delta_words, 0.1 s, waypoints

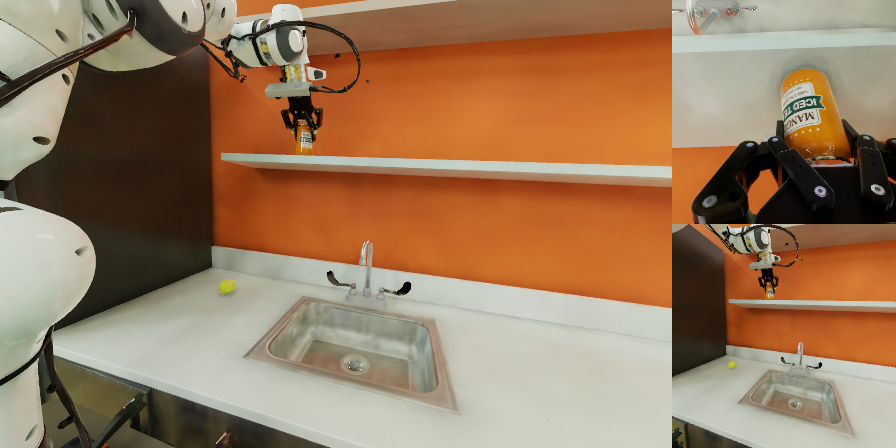R -113 -152 893, 13 89 44, -96 0 29, 58. Camera 423, 1 15 99, 100 -5 0

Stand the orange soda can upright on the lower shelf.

R down 4 near 2 tipnear 1 open 30
